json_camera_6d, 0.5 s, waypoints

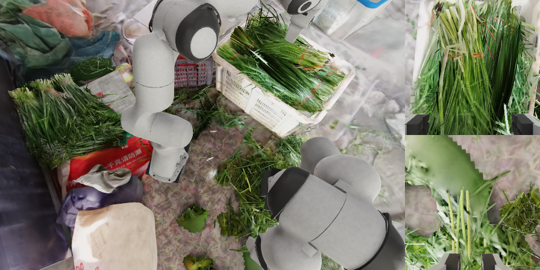R 286 510 849, 10 17 98, -86 -48 17, 18. L 394 -435 785, 11 18 98, -57 82 -8, 78. Camera 1160, 1 -35 -94
{"right": {"position": [0.286, 0.510, 0.849], "rotation": [-0.504, 0.858, -0.101, -0.858, -0.484, 0.172], "gripper": 0.018}, "left": {"position": [0.394, -0.435, 0.785], "rotation": [0.814, 0.548, -0.192, -0.570, 0.818, -0.084], "gripper": 0.078}}

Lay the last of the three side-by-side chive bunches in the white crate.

{"right": {"position": [0.286, 0.510, 0.849], "rotation": [-0.503, 0.859, -0.100, -0.859, -0.483, 0.171], "gripper": 0.019}, "left": {"position": [0.367, -0.427, 0.760], "rotation": [0.813, 0.548, -0.196, -0.572, 0.815, -0.092], "gripper": 0.078}}
